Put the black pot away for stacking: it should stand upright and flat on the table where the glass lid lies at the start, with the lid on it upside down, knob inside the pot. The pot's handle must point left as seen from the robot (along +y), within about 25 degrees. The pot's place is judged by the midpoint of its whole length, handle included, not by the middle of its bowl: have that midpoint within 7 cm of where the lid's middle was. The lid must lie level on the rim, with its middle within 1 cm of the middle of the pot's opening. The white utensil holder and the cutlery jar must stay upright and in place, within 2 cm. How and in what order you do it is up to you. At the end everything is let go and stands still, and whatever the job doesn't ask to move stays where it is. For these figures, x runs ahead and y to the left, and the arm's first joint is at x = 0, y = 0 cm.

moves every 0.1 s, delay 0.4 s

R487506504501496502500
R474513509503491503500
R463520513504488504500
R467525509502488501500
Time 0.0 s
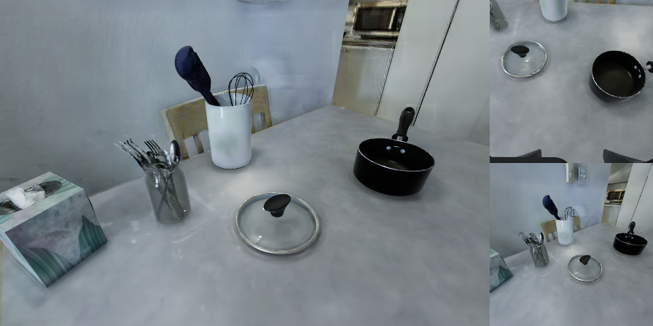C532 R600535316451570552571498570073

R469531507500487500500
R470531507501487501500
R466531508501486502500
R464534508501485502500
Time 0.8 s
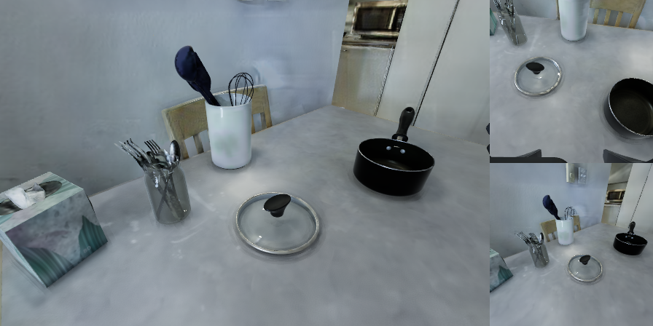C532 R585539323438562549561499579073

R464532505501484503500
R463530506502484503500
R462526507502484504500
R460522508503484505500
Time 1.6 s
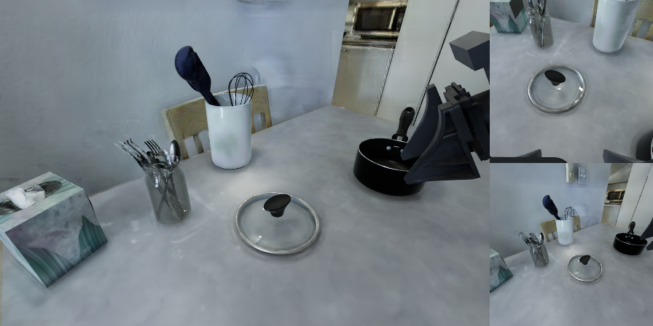C532 R565555330424556533540500592073

R459524507502483506500
R459525506502483506500
R462525505501484505500
R467524502501485504500
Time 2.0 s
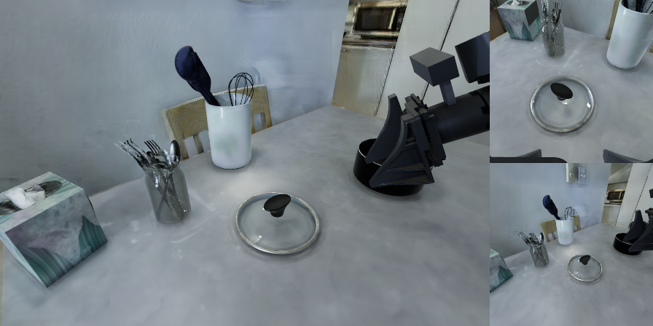C532 R553559334417550524528500596073

R478519498500489503500
R482518497500490502500
R484518497500491501500
R483520499500491501500
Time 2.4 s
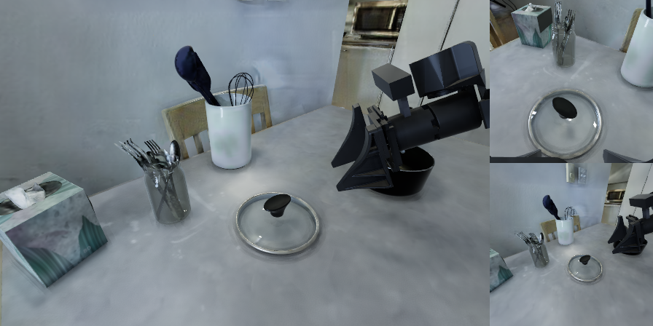C532 R542564339411544514516500599073

R486522498499492500500
R489524496499493500500
R490523496499493499500
R490522496499494499500
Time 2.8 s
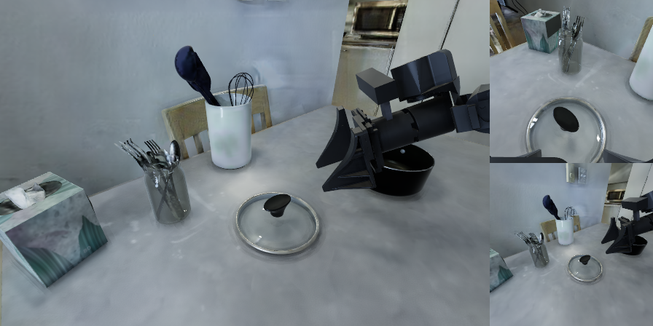C532 R536565341408539508508499600073

R490521497499494499500
R492522495498494499500
R494522494498495498500
R497522493498496498500
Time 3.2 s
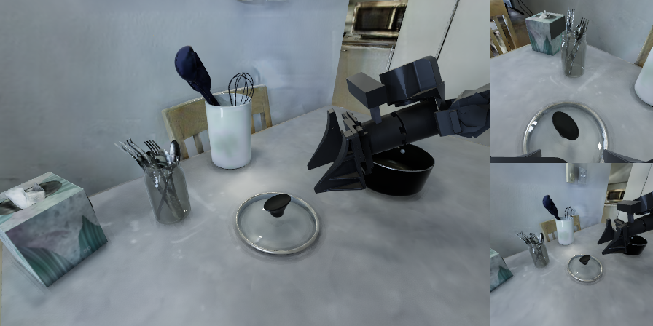C532 R533567342407537504504499600073

R498521493498497497500
R498520494498497497500
R499521494498497497500
R499521494498497497500
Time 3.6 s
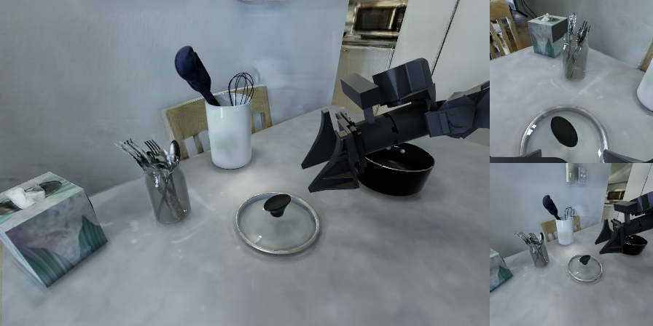C532 R531567343407536502502499600073

R500520494498497497500
R500514495499498498500
R501506497
hold
hold
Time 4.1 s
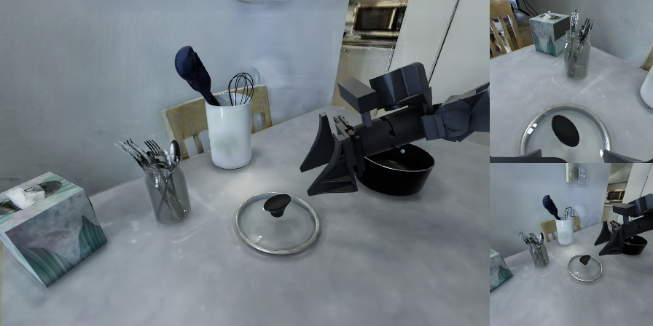C532 R531570342407537500500499600073

hold
hold
hold
hold
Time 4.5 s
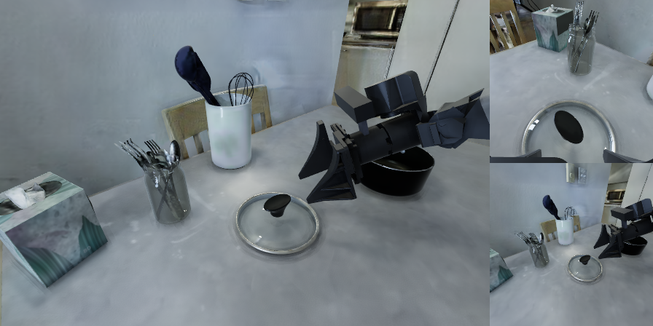C532 R530572341407538499498500600073

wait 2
R491508499499501503500
R482515497499501506500
R472522497499501510500
R469528495498500510500
R476524496498501508500
R478512500499501508500
R478499504501502509500
R477494507502502509500
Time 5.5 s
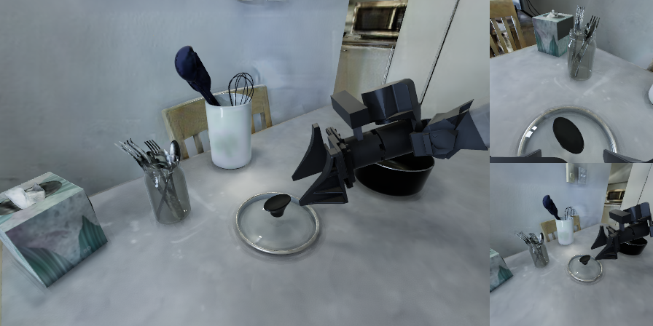C532 R525577340405532498498499600073

R480493506502502508500
R482494505501502506500
R483495505501502505500
R483496507501503505500
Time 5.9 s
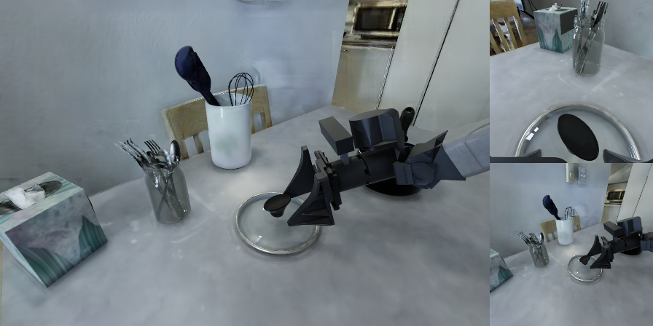C532 R521584338405530497497501600073

R485497506501503504500
R485498506500503503500
R485498506500503502500
R486497507500503502500
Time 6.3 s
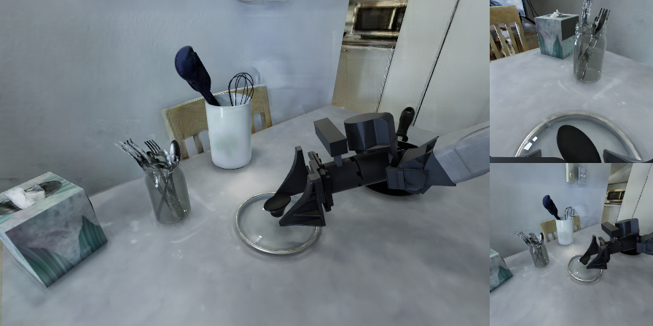C532 R517583338403526496496500600073

R491499506500503501500
R494502505499503501500
R496505504498503500492
R496505504498503500492
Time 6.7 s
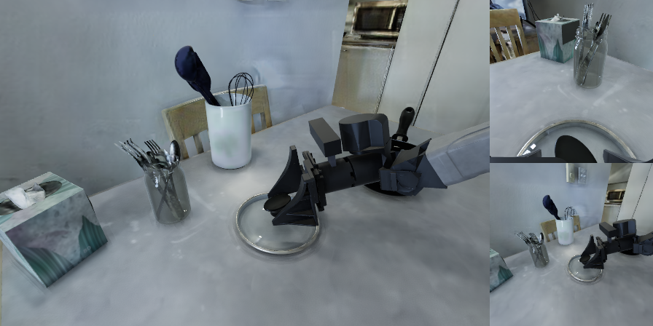C532 R514582338403524496496499600073

R496505505498504500483
R497504504499503500483
R497501503500502500483
R498499501500501501483
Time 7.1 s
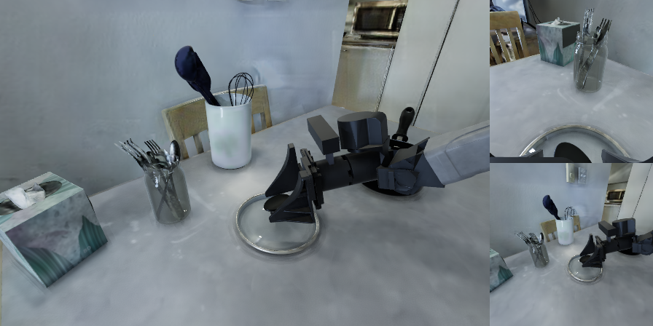C532 R513581338403523496496499600066

R499499501500501500492
R500499501500500500483
R500499501500500500483
R500499501500500500492
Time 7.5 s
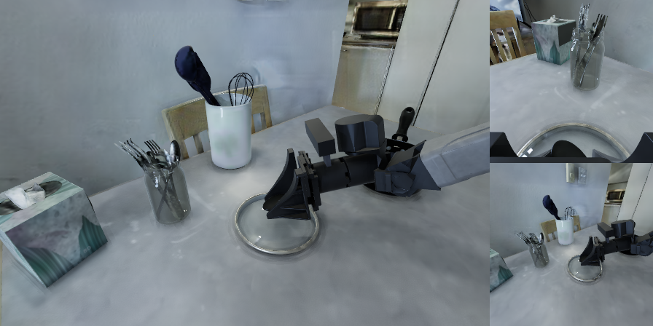C532 R512583339403524498498500600044

R500499501500500500492
R500499500500500500492
hold
hold
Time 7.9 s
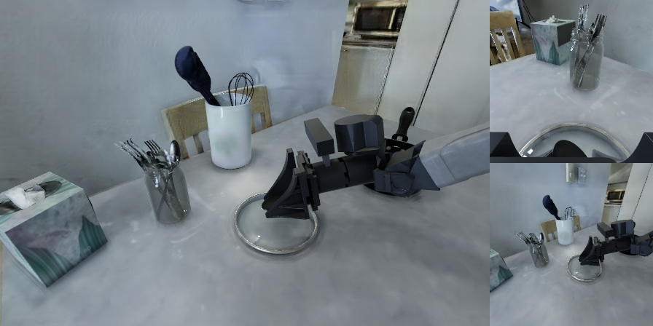C532 R512583339403524499499500600043

hold
R501486499
R502474498
R508465490
R513456482
R521455471501503501490
R523454464503505503483
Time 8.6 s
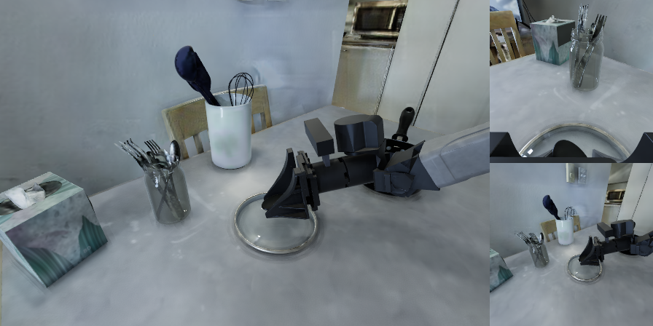C532 R512583339403523499499500600043

R516454468504504506492
R512453471507508509483
R512454474508512510492
R514454478509513511492
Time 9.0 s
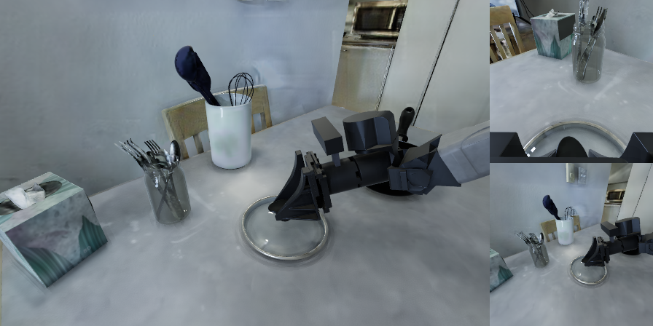C532 R520582332405531501503505600035

R514456478509515511492
R515458478509518512490
R515459481509518512490
R516462480509519511490
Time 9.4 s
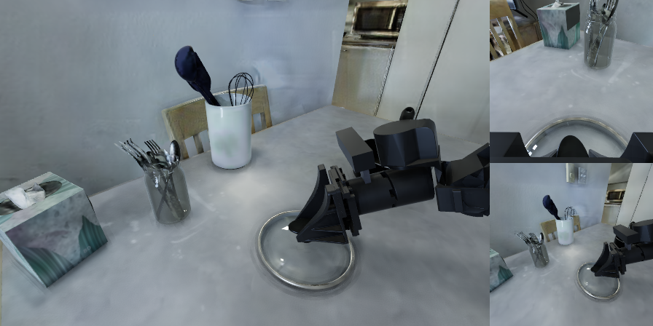C532 R526582321406534507510506599034

R516465481508519511490
R515466487508517511490
R513473490507514510490
R511477495506512510490
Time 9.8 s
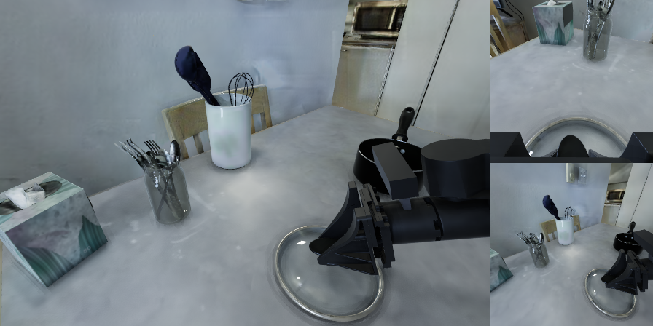C532 R532582311409535521524503597034

R510480497506509509490
R509485497505506507490
R507490497504503505490
R506493497504502504490
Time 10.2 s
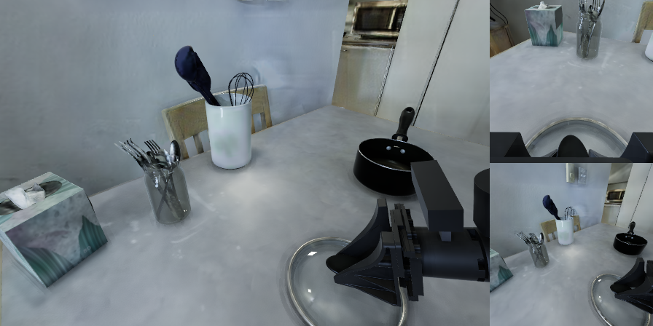C532 R536581303412531537538500592033

R506496496503501504490
R506499496503500503490
R505502496503500503490
R505505495502499502490
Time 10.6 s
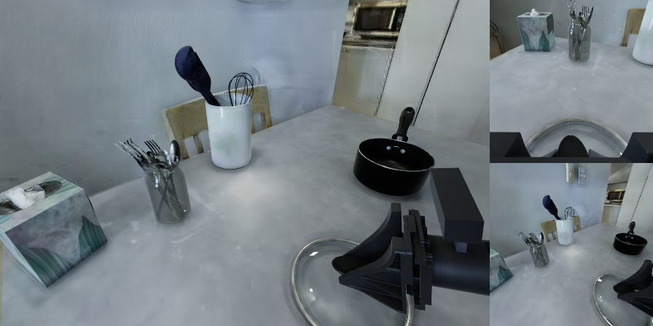C532 R538581303413528541543499590033

R506507495
R507506494
R507505494
R507505494502499499540
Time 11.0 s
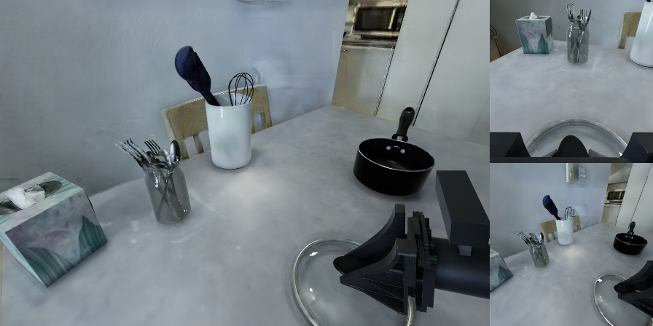C532 R538581302413525543544499590033

R507505494502499499540
R506504494502499499532
R507504496502499499511
R506503498
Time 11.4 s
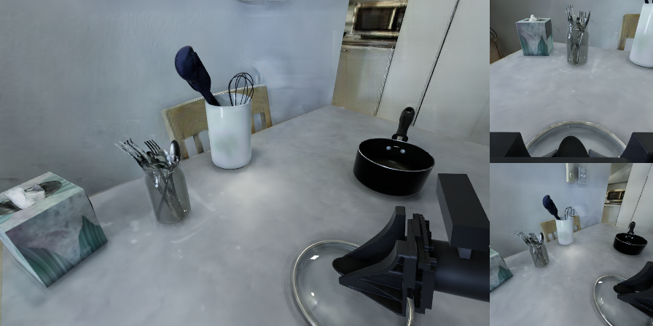C532 R538582303413524543544500590041

R504501499
hold
hold
R500498500
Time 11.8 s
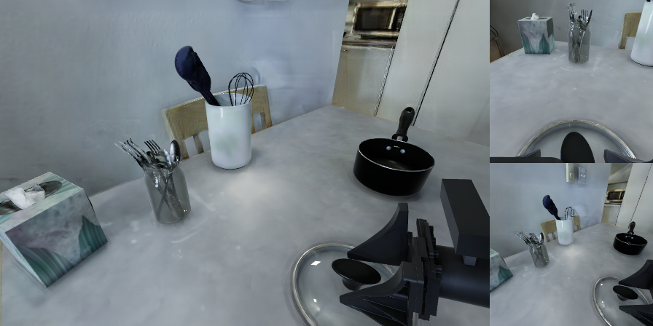C532 R539583301413524543544499590075

hold
hold
hold
R501484502
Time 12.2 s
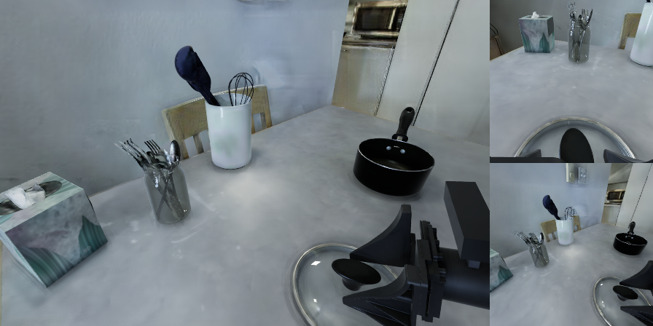C532 R539583301413524543544498590074

R502469504501500499500
R509458512503500495500
R515452521506501493500
R522462529508501488500
R527477536509501484500
R526488533508500482500
R526489531508498481500
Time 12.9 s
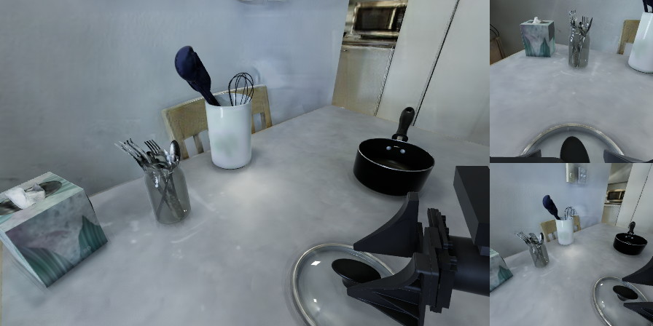C532 R541572302413522544543494590074

R524484529509497482500
R523479529509496484500
R524476532509496484500
R525476532509496483500
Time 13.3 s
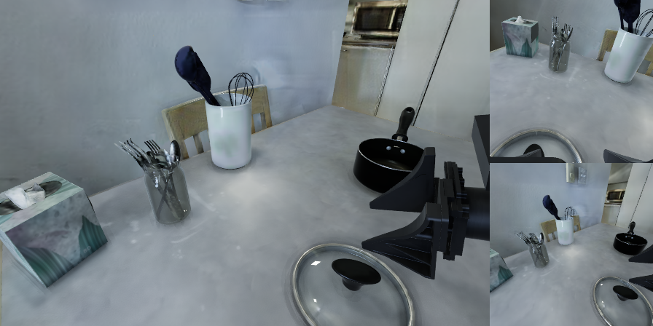C532 R548567312418528550546481587074

R524479530508496484500
R526481530508495483500
R527484531508494483500
R527485530507494483500
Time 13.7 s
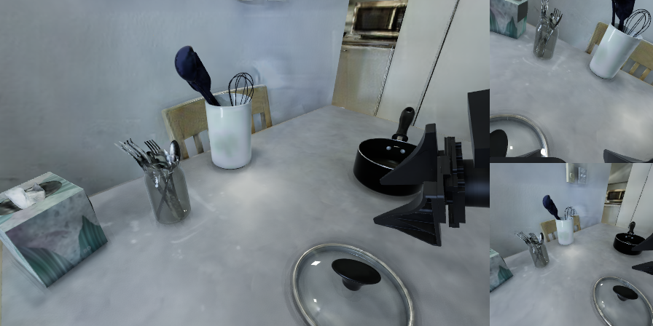C532 R557563324424537553541464584074

R527485531507494483500
R527486531507493483500
R525487530507493484500
R527490531506493483500
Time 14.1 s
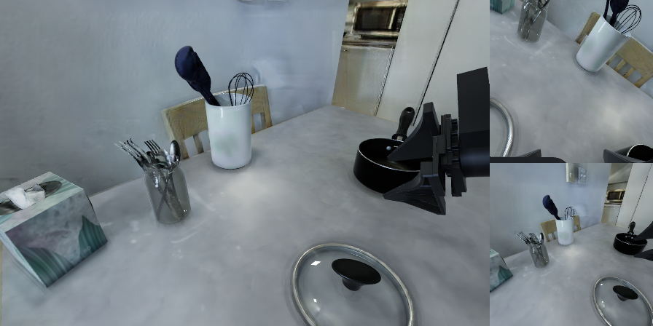C532 R564560333429544556534452581074

R527494531505493482500
R526497530504493482500
R526502531503492482500
R528506531501492481500
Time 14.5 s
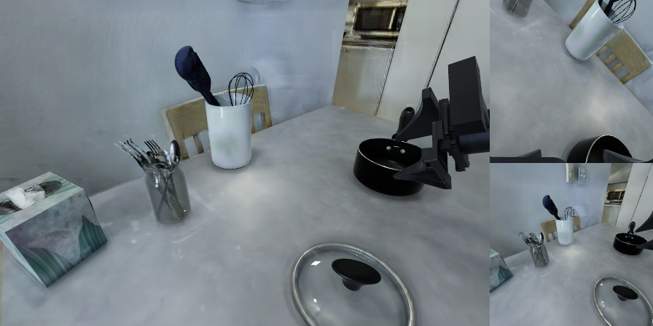C532 R572557344435549558524441577074

R527507530500492481500
R527504531501492481500
R527503530501491482500
R526503529500491482500
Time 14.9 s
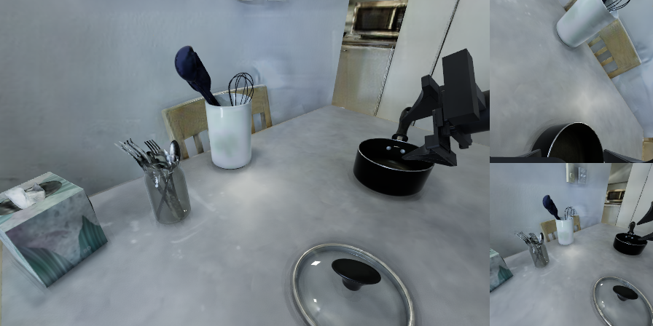C532 R581554356442555560510431572074

R528504530499491482500
R528505530499491482500
R528506529498490483500
R528508529498490483500
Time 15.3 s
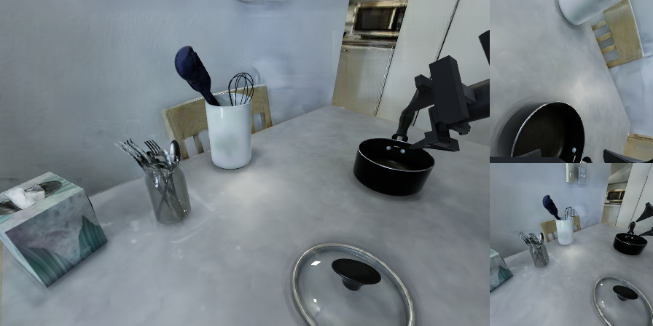C532 R590554367449562560494428569074

R529509529497490483500
R529509530497490483500
R529511529496489484492
R527511526496489485492
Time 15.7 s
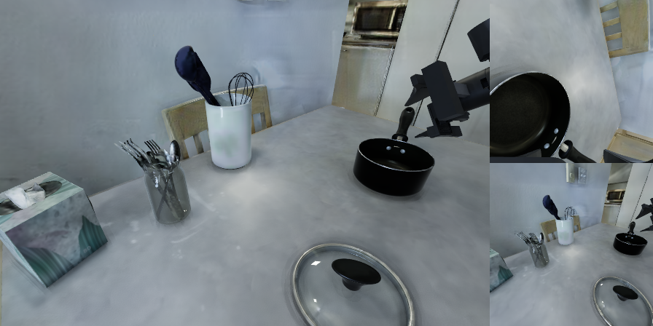C532 R597554377456567560480428566074

R524512521495490487500
R520511516495491489500
R512509508495493492500
R510508505495494494500
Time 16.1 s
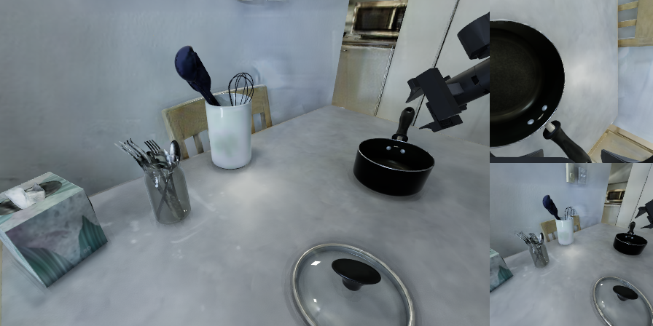C532 R607555391464573558463432563063

R509508505495495495500
R510507507495496496500
R512507507495497497500
R512507505495497497500
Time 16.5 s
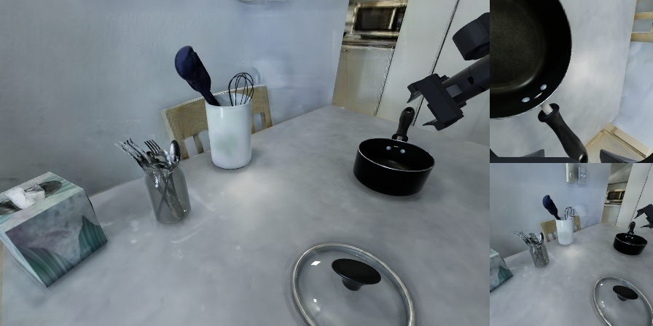C532 R611557396468577555452436560066

R511507505495497497500
R509506504495497498500
R509506504496497498500
R508506501496498499500
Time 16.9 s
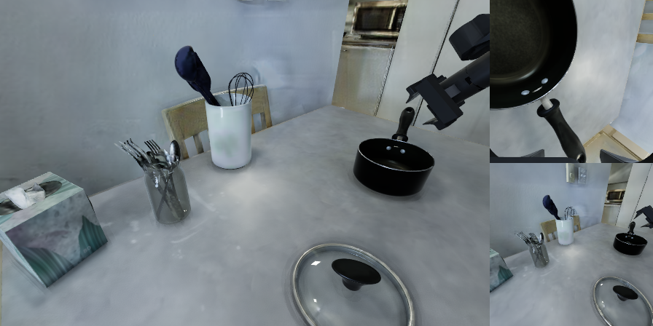C532 R613557398469578554448438559066

R506506500495499500500
R505505499495499500500
R504505499496499501500
R504505498496500501500
